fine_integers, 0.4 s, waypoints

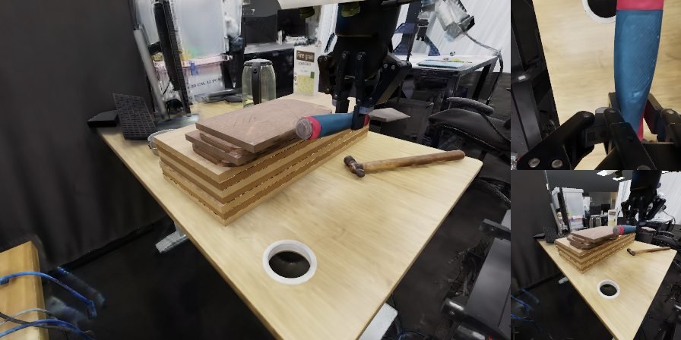R 374 175 227, 1 2 -100, 100 -9 1, 29. Camera 164 513 357, 70 -51 -50, -61 -79 -4
37360,17532,22674,-23097,-21202,-259,2946

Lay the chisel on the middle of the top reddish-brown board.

51006,20255,26781,-23092,-21311,-42,0
